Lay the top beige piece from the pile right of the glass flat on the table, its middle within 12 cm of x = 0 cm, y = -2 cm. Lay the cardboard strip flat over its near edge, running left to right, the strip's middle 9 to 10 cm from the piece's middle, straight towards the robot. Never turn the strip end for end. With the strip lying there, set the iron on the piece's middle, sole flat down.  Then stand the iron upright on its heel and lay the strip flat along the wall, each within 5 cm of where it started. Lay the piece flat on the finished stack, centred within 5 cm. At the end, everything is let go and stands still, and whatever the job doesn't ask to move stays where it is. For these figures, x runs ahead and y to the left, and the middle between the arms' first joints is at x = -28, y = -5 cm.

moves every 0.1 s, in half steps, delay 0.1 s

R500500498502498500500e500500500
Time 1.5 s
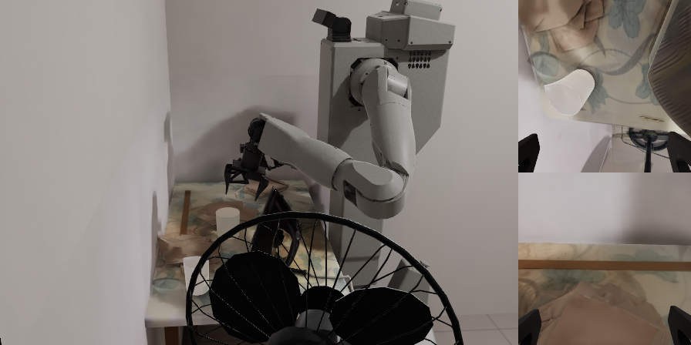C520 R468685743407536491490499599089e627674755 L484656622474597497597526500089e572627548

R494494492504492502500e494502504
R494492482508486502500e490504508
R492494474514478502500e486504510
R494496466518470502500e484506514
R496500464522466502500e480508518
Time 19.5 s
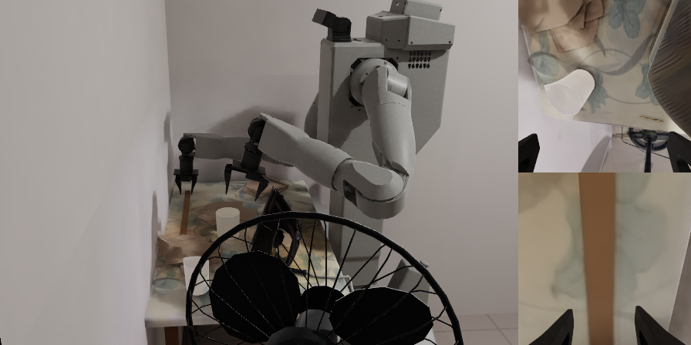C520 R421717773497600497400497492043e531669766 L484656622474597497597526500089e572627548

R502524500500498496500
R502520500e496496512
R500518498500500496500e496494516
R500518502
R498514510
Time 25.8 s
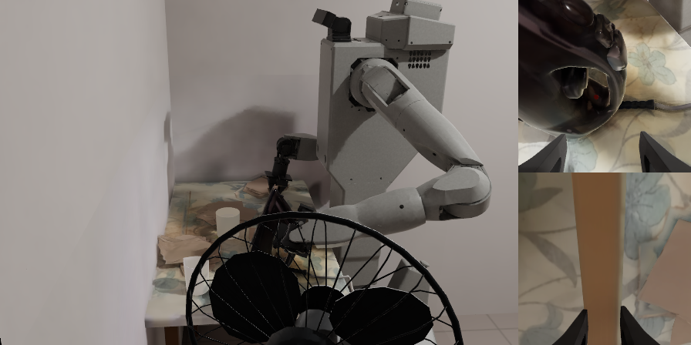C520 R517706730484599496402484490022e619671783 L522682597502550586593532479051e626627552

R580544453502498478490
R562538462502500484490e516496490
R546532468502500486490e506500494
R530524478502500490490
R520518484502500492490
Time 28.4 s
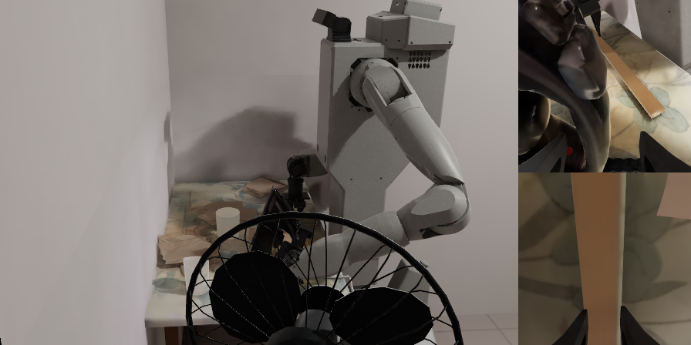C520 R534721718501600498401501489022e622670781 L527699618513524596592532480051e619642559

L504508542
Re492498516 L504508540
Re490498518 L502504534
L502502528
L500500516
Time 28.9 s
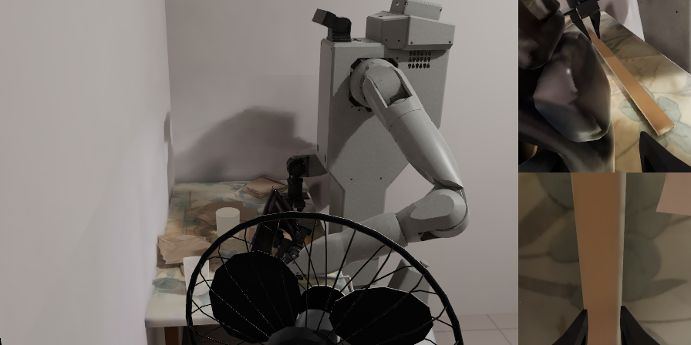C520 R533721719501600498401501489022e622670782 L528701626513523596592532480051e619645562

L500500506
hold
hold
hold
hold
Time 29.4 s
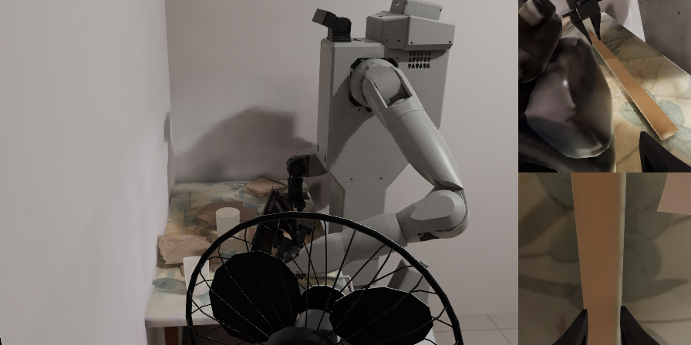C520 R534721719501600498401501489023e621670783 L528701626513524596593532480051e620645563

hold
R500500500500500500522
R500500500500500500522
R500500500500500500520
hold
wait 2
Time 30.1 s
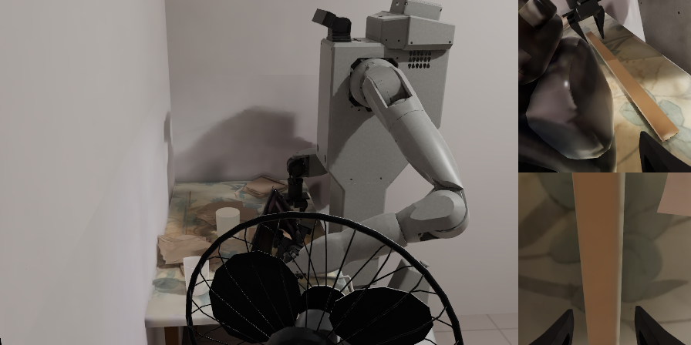C520 R534721719501600498401501489042e621670783 L528701626513524596592532480051e619645563

hold
R498486502 L500500500500500500460
R496474504 L500500500500500500460
R480464514498502504500 L500500500500500500464
R466460522496502506500 L504502500500502500477
R442466542494502508500 L504502498500502502477
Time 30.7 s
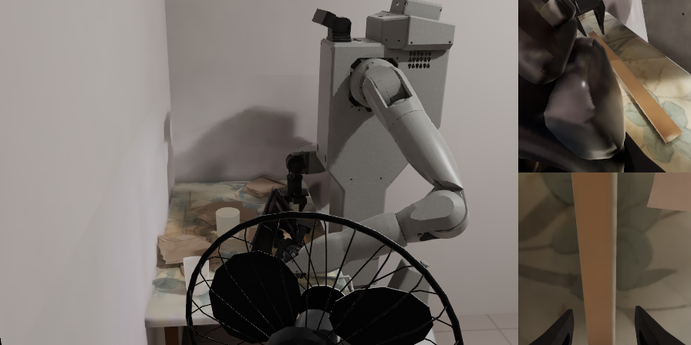C520 R530715722500600495400500491042e618670786 L527700627512523596593531481025e619645563

R426472553492500512500e458496544 L504502500500502502477
R414478561494500514500e450494552
R410480565494500512500
R404482567492500512500
R404484565492502512500
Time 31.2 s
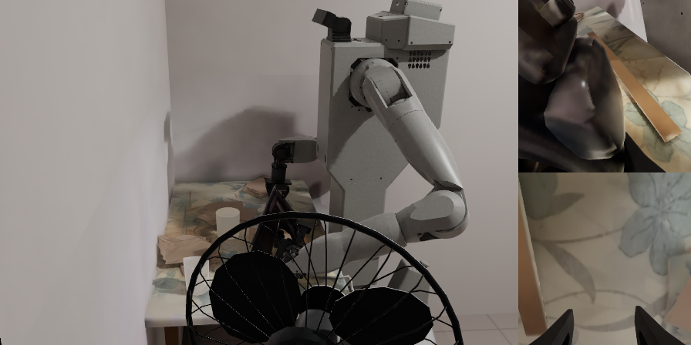C520 R508710736489599487401489493042e609669794 L527700627513523596593532480025e619645563

R414486559492502512500e454492538
R418486557492500512500e454490542
R430488554496500510500
R440490546498500508500
R472496516
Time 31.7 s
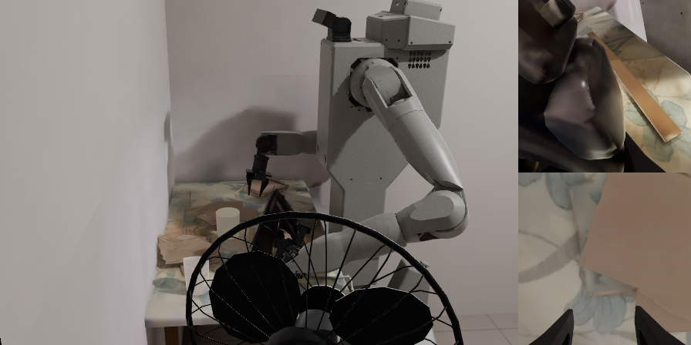C520 R491707748480596482402479496042e602669799 L527700627513523596593532480025e619646563

R492500504e492496510
Re496496508
hold
hold
hold
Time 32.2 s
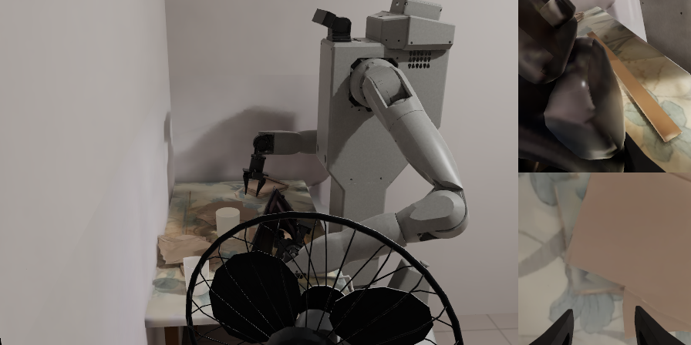C520 R490707748481596481402480495042e600669799 L527700627513523596593532480025e620645562

L500484500500498498490
L500466500500496496490
L500442500500494492490
L494422500502492490490
L480412502504488484490
L466406506508482482490
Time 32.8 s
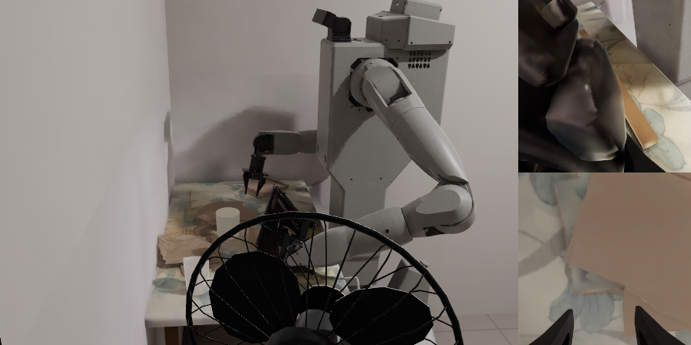C520 R490707748481596481402480495042e600669799 L531694626514528595597516481025e622638558

L456408512510476476490
L456416512510474474490
L460424512508474470490
L462426510508476468490
L464424510510478468490
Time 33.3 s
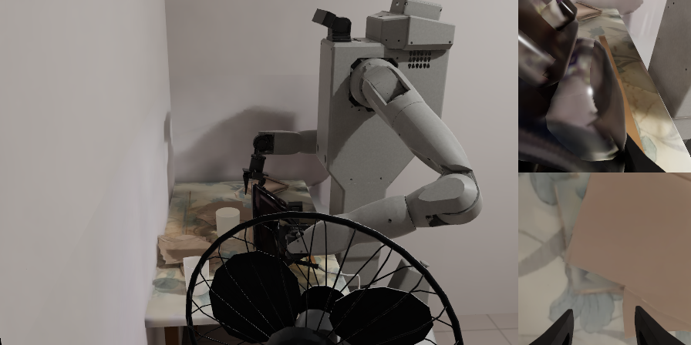C520 R490707748481596481402480495042e600669799 L526685626503527596599484501025e622629552

L462422510510478470490
L462424512508476470490
L464426512508478468490e500476488
L468430516512478470490e504488496
L468434522514476472490
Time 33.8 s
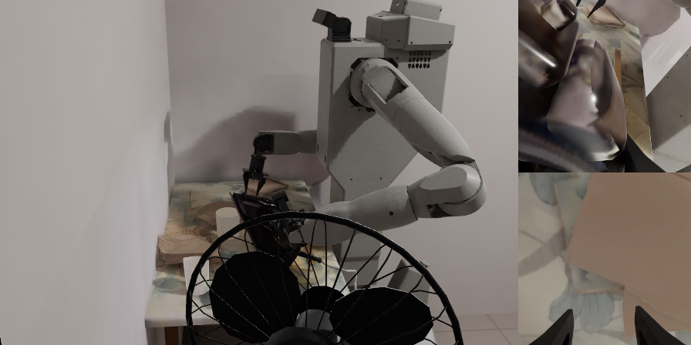C520 R490707748481596481402480495042e600669799 L520677627492529595586453522025e623625550

L470440530518474474490
L472446534522474474490
L470448536524474474490
L470448536524472474490
L472446536524474476490e528544538
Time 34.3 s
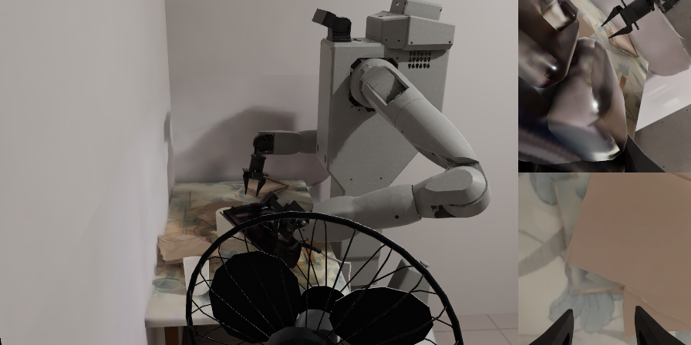C520 R490707748481596481402480495042e600669799 L515676632478527594563431535025e627628553

L474442538526474478490e530548544
L474440544530474480490
L474438548532474480490
L478438556536476480490
L480438564538476480490e516538538
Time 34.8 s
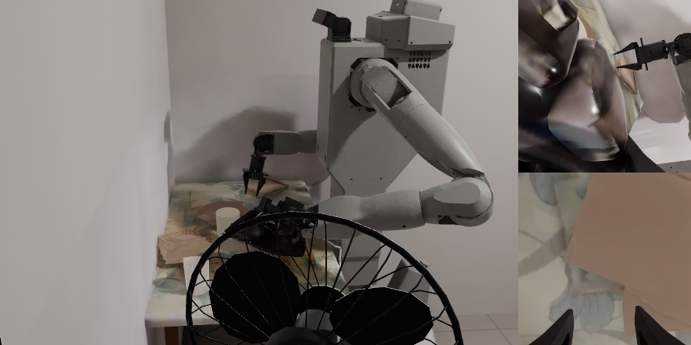C520 R490707748481596481402480495042e600669799 L511675640461524589534414538025e635638563

L482436568540476480490e512530532
L486434568540480480490
L486436570536482486490
L489438578536482488490
L503440598534490492490e504538546
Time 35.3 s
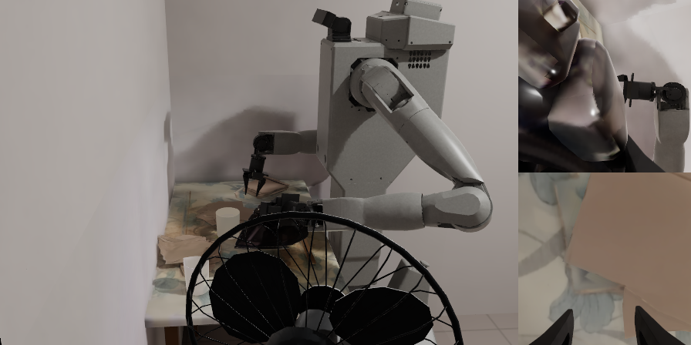C520 R490707748481596481402480495042e600669799 L509676654447519582506404527025e639647575

L511438610534496496490e500538544
L513440614530500498490
L511442612530500498490
L511440612530500500490
L513440614530502500490
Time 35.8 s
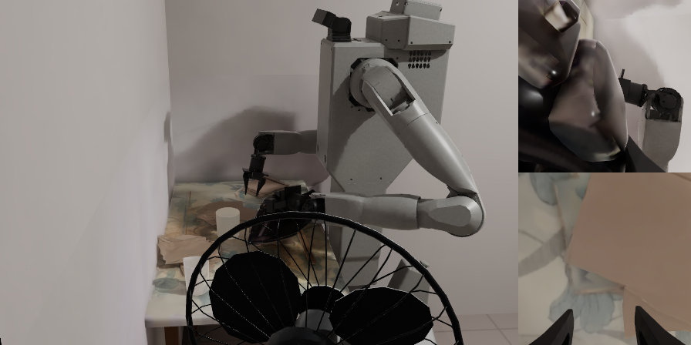C520 R490707748481596481402480495043e600669799 L515678683446515583494401514025e641657589

L511444602528500500490
L507448590526500502490
L502462562522500502490
L498472542520500504490
L494474518518500506490
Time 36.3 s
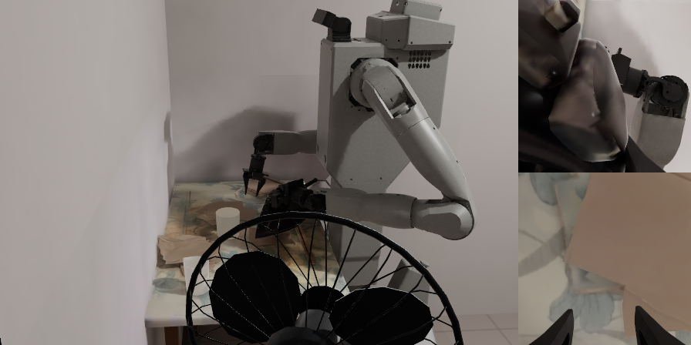C520 R490707748481596481402480495043e600669799 L518681698446512583490401508025e642663600

L492470510518500506490
L494454508518502506490
L494444508518502508490
L496436510518502508490
L496438510518502508490
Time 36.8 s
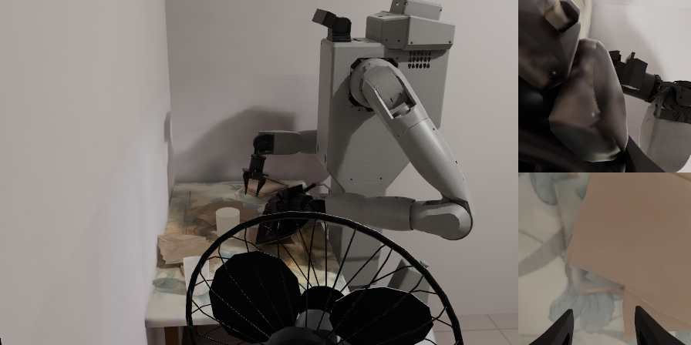C520 R490707748481596481402480495043e600669799 L517685698445512582490401508025e642664602

L496440510516502508490
L496438510516502508490
L496448508514502506490
L498466506510502504490
L498488502
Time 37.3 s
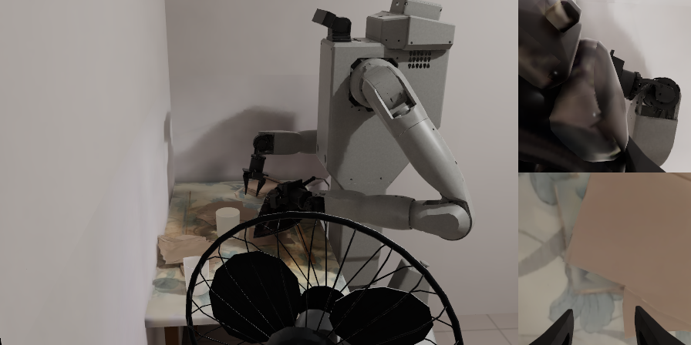C520 R490707748481596481402480495043e600669799 L516678699445505584494400502025e641664602

hold
hold
hold
L500510500
L500520500
L502532500
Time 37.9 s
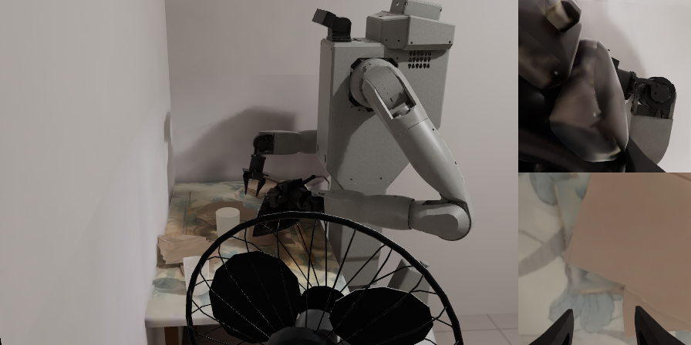C520 R490707748481596481402480495043e600669799 L516680699445504584493400501025e641664602

L502540500
L500538500
L498532500
L498522500
L498514502
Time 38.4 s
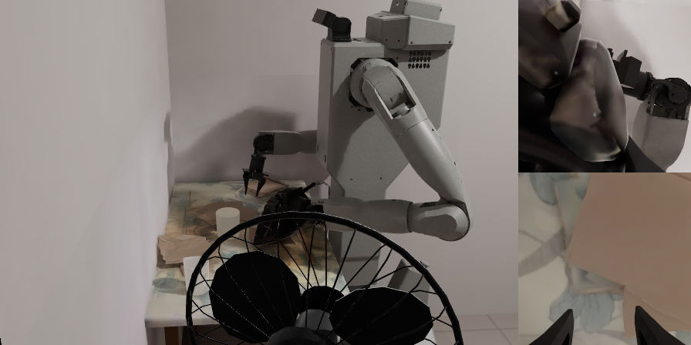C520 R490707748481596481402480495043e600669799 L517687699446505584493400501025e640665602

L500512502
L500512500
L500510500
L500510500
L500510500
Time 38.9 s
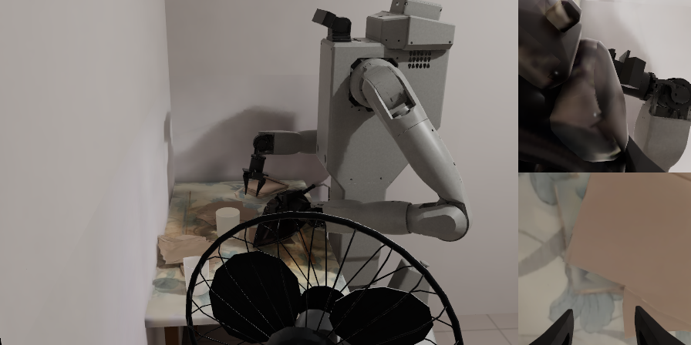C520 R490707748481596481402480495043e600669799 L516688699446504584494400500025e640665603

L500510500
L502510500
L502508500
L502508500
L502508500
L502508500
L500508498
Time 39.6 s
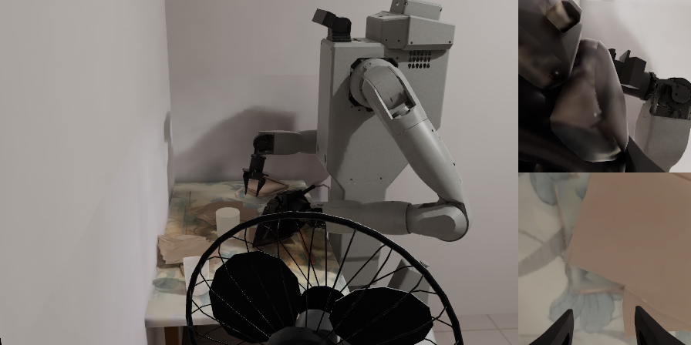C520 R490707748481596481402480495043e600669799 L516688699446503584494400500025e640665603

L500506500498500498517
L500506500498500498517
L500506500500498498515
L500514496
L502516496
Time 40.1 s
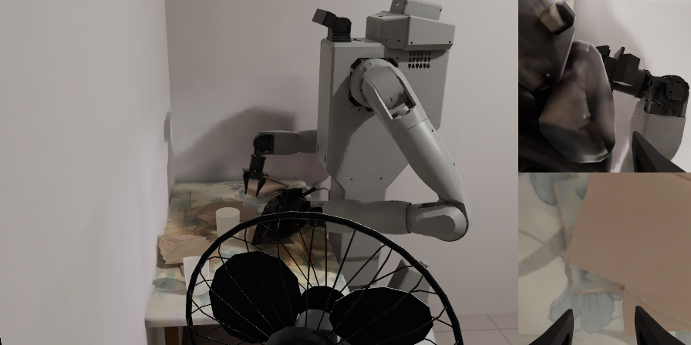C520 R490707748481596481402480495043e600669799 L517687700446501584494400498041e640665603

L502514496
L502514496
L502512498
L500512498
L500510498
L502510498
L502508500
L500504500
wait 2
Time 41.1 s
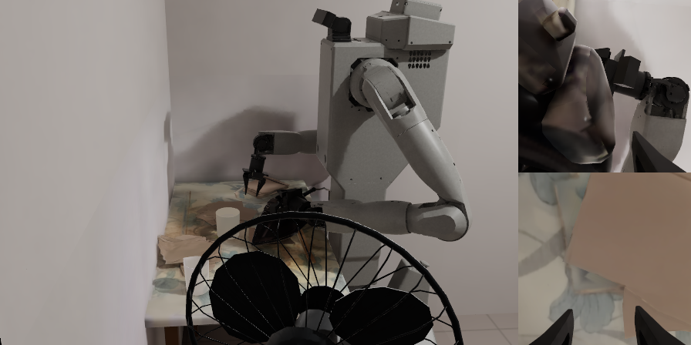C520 R490707748481596481402480495043e600669799 L516687700446502584494400498041e640665603

hold
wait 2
L500502500498502500460
L502502500500502500460
L500494500502500502474
L500494500502500502476
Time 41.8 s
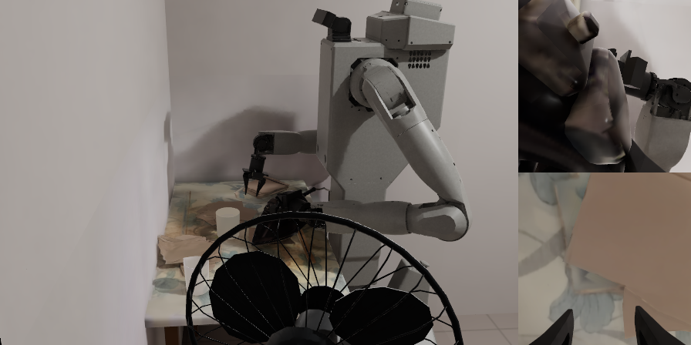C520 R490707748481596481402480495043e600669799 L516689699446504584494400500025e640665603

L500496502500500502476
L500496500500500500476
L500496500
L500496502
L500496502
hold
L498492502
L496488502
L494478504
L492470508
L490450506
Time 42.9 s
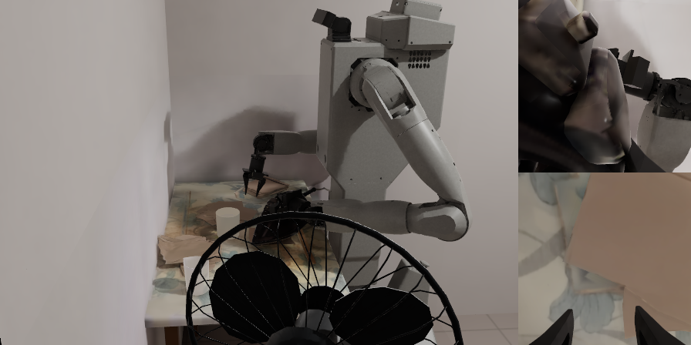C520 R490707748481596481402480495043e600669799 L516689700446507584492400504025e640665603

L488432504508500504490
L486408488510500506490
L486386474512500508490
L486386448510500512490
L486400430508500514490
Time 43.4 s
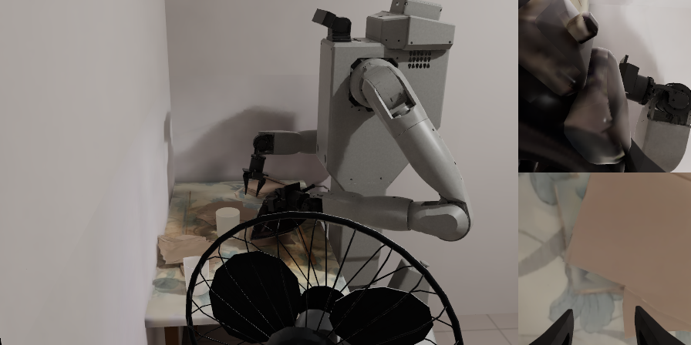C520 R490707748481596481402480495043e600669799 L514678694446511583492401508025e640663598

L485428406502500516490
L483446392498502518490
L481450384498502518490
L481450386498502518490
L487452398496506520490
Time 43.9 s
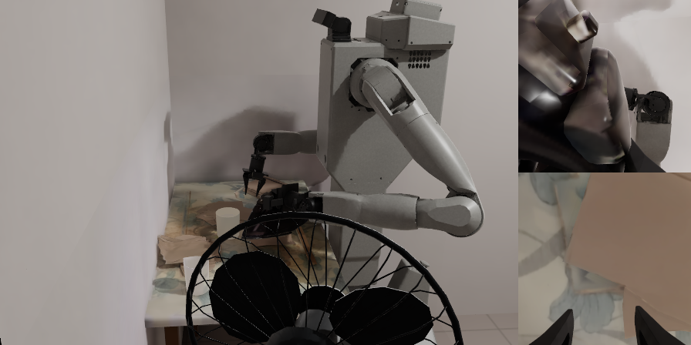C520 R490707748481596481402480495043e600669799 L509672666445513582502402517025e639652581

L491458408494510522490
L497464426490516526490
L502468438488520530490e469440426
L504470448486524534490e461438424
L506468450484528536490
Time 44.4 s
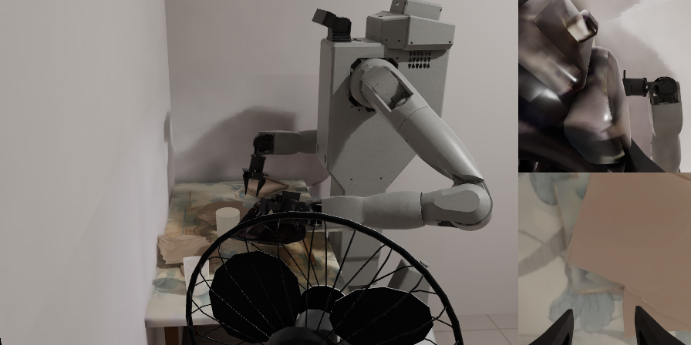C520 R490707748481596481402480495043e600669799 L511672646457517589527408530025e635638564

L500470446480526538490
L498472448482524538490
L504472458488526538490
L508474468492528538490
L506474472492528540490
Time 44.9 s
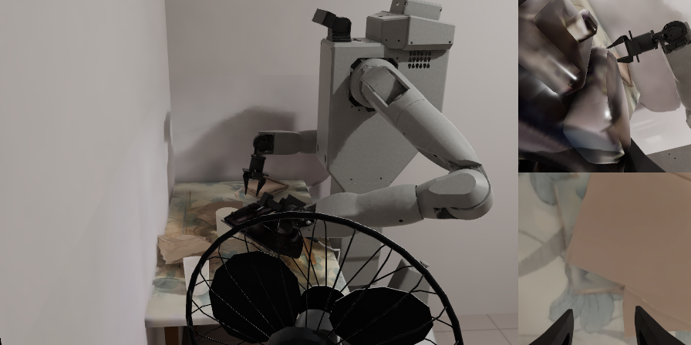C520 R490707748481596481402480495043e600669799 L515673636473523594555424534025e628627553

L500474472492526542490
L500472474494528544490e476482482
L502472474494528544490e478488486
L500476478496526546490
L500480482498526546490
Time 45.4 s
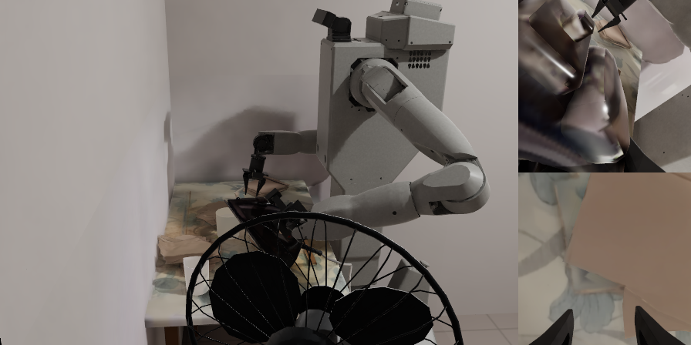C520 R490707748481596481402480495043e600669799 L521675629491527596584450522025e623623549

L498488486502524548490
L498494492504520548490
L496498496506518548490
L496498498508518550490
L496498498510520552490
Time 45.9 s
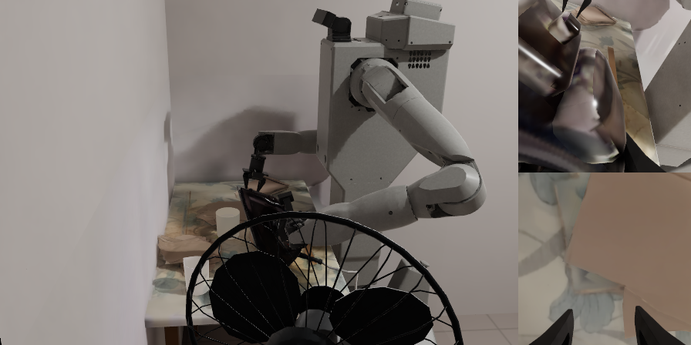C520 R490707748481596481402480495043e600669799 L526680627502527596597478504025e622625550

L492500498510518552490e502544526
L490500498508516552490e502544528
L490500500510516552490
L490504502510514546490
L486508502510510540490
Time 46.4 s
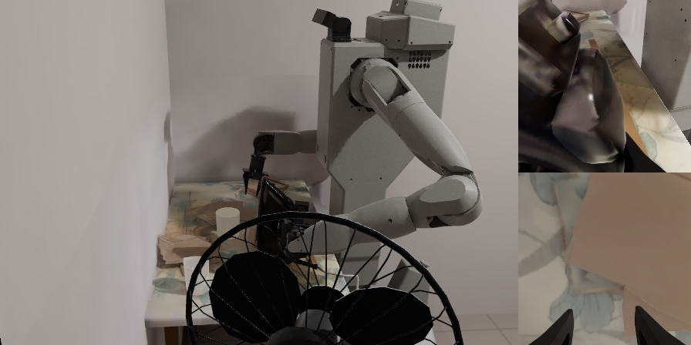C520 R490707748481596481402480495043e600669799 L531688626514527595598513482025e623634555

L478516500510504530490
L474520502512502524490
L470520504512498520490
L468516504510496516490
L466510504508494512490
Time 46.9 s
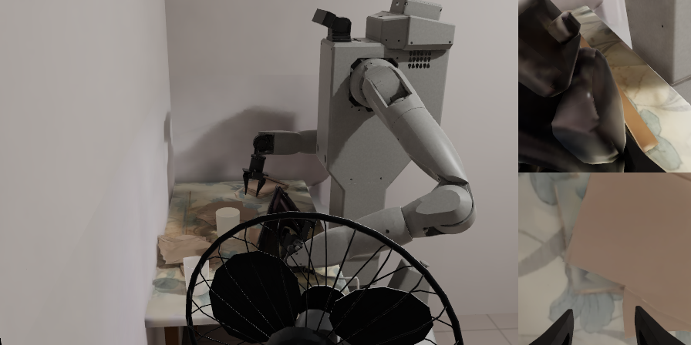C520 R490707748481596481402480495043e600669799 L531698626517526595593528476025e622642561

L472510502506494508490
L478508500504494504490
L482508498504494502490
L484506498504494502490
L484506498502494502490
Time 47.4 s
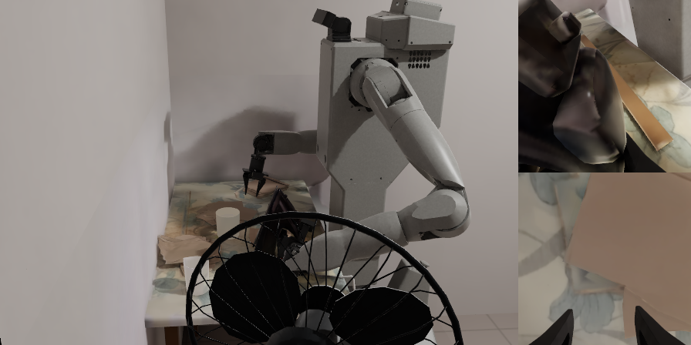C520 R490707748481596481402480495043e600669799 L530699627517524596592530476025e620645563

L486504496500494502490
L486504496500494502490
L486504498502494502490
L486504498502494502490
L486504496500492502490
L486504496500492502490
L488504496500494502490
L488504496
L488504496502494502490
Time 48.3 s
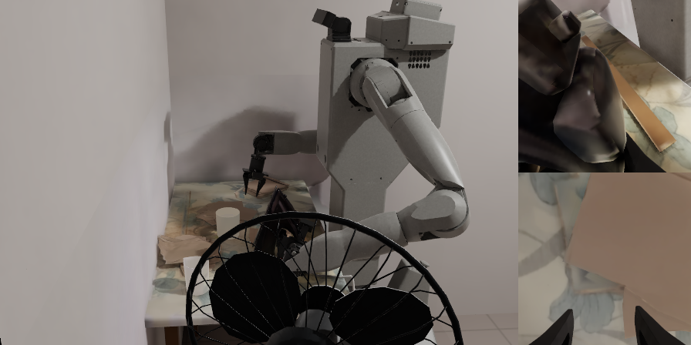C520 R490707748481596481402480495043e601668799 L529699627516523596593530477025e620645563

R518502488502500498500 L490504496500494502526
R536506474504500496500 L490504496500496502526
R560510456504500496500 L490504496500496502524
R578514445504498492500 L498504494500500500506
R588516439506498492500e530486510 L498500484
R588516433506498492500e522488512 L496496470
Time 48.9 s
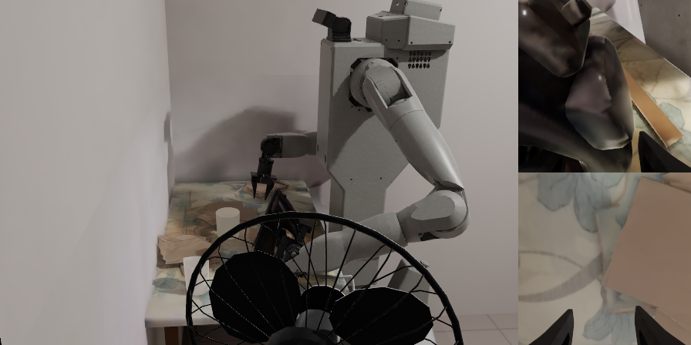C520 R507710735487598486401486494043e606667799 L528700626513523596593532480049e620644561

R586512441508498492500 L494490450
R578512449508500494500 L490486432496498500500
R576510445506498492500 L487474422488496502500e492442452
R578512443504496490500 L489466420484496502500e498430448
R564510452502496490500 L497454420476494502500
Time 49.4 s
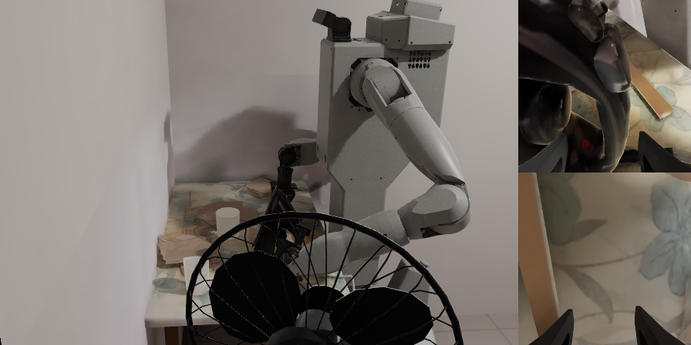C520 R525714724494599492401493490043e610667798 L524695611510528595593532481049e619637556

R554508460502496488500e524510466 L495444424470492504500
R540506470502498490500e522510466 L504452440470494504500
R532506472500498492500 L508460448472494502500e536458488
R520504484498498494500 L510478468484496500500e528484500
R506502498 L512496494
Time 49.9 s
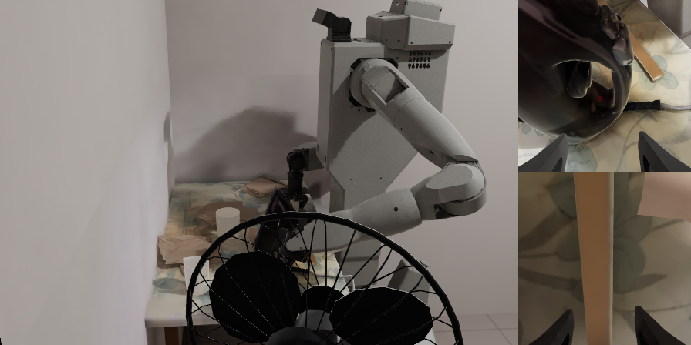C520 R534715717502600493401501488043e614668793 L521683597502547588592534480049e623624549

L518514510502502494500
L508506504
hold
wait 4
R500508500
R500518500
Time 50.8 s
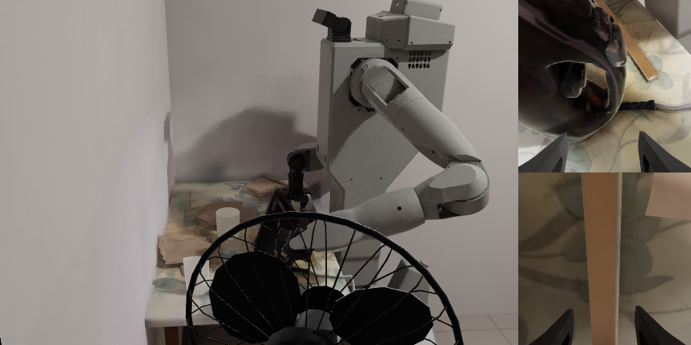C520 R534715717501600493401500488043e614668792 L524684598504546589592532480049e624624550

R502526500
R504528500
R502522498e516502484
R502518498e516502482
R502512496
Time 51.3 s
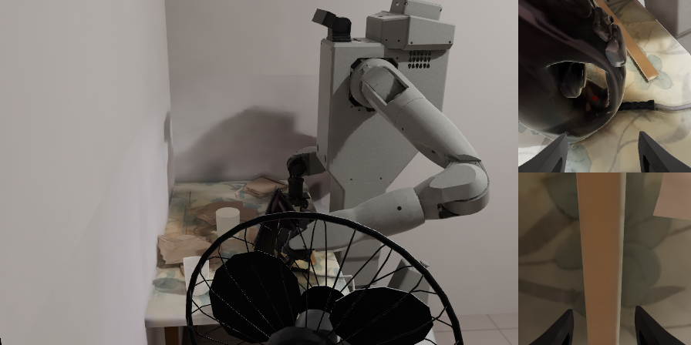C520 R534721717502600493401501488043e616668791 L524684598504546589592532479049e624624550

R502510498
R500506500500498500460
R500502500500498500460
R500500500500500500471
R500500500500500500478
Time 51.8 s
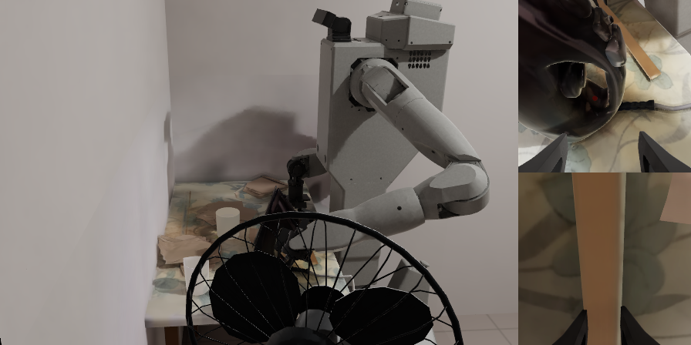C520 R534722717501600493401501487022e617669790 L524684598504546589592532479049e624624550

R500500500500500500478
R500500500500500500478
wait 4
R496488502
R494476504500502502490
R482456514500502510490
R470442524498502516490
R450440540498504522490
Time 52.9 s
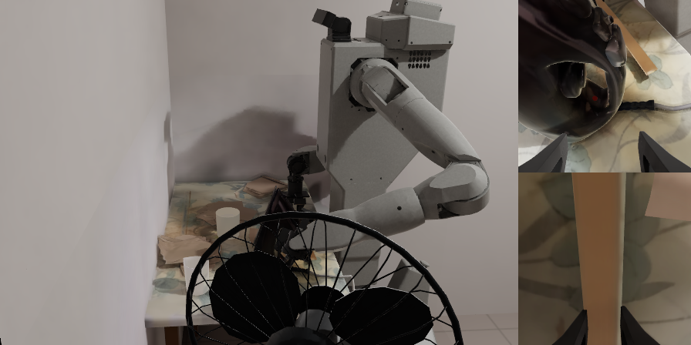C520 R531715719496600492401495488022e617668792 L524684598504546589592532479049e624624550

R440444548498504524490e506486524
R424444555498504526490e496490520
R412446555498504526490
R406448555498504524490
R402450555498504524490
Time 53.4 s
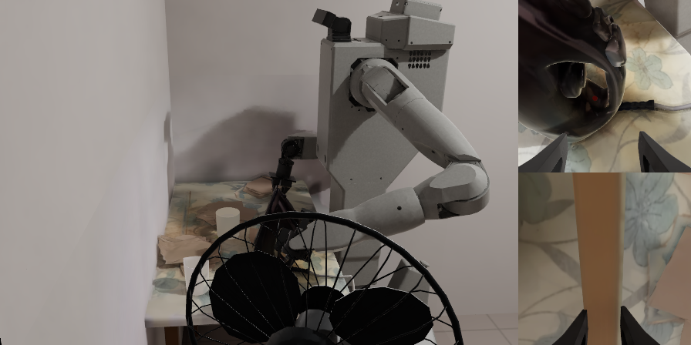C520 R509702734473596492404472494022e613666797 L524684598504546589592532479049e624624550

R394444555498504526490
R394446557498504526490
R396454557500504522490
R396464559500506518490
R390474563500510512490
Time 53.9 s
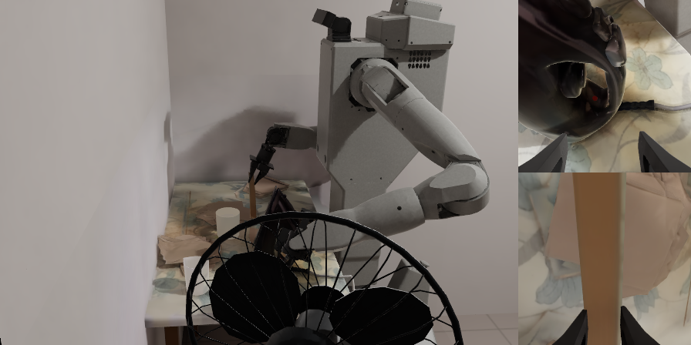C520 R484691749455589493411455499022e602668799 L524684598504546589592532479049e624624550

R384482567500512508490
R382488569500514506490
R382490569500514504490
R384496569500514500490
R380498567500512498490
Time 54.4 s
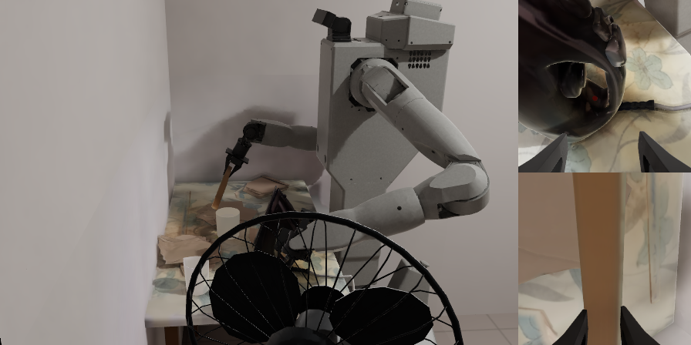C520 R459691764452588498412453509022e585670798 L524684598504546589592532479049e624624550

R386506559500506492490
R394516549498500486490e390494489
R402532535498492476490e382486491
R406546525496486470490
R412558515496482464490e370468489
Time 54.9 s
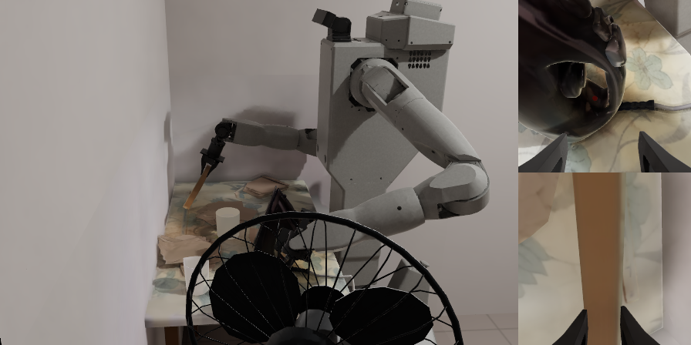C520 R438698774465594496406466507022e561669797 L524684598504546589592532479049e624624550

R414566519498482462490e364462485
R420574515500482460490e366458477
R426582509500480458490e364456465
R438578502500482464490e380460461
R448572498500486468490e396464459
